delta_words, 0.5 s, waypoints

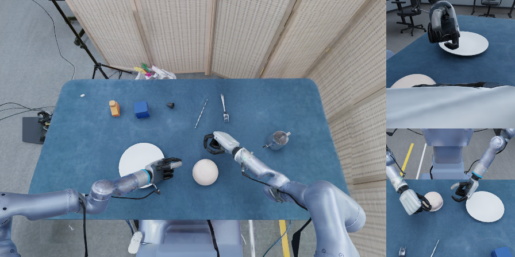R 49 758 211, -87 38 -32, -34 1 94, 0, tips -8 104 90, -30 115 128, -29 79 78, -42 81 65, -57 77 56. L -56 737 154, 90 -14 41, -7 89 45, 30, tips 12 92 114, 30 119 143, 31 72 91, 42 74 73, 59 72 65. Camera 849, 0 93 38, 100 1 0

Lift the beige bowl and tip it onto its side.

R left 7 down 2 away 4 ccw 1 tipleft 2t500500500i500499500 L right 6 down 1 near 1 tipnear 2 ccw 1 tipright 2 open 6t500500500i500499500
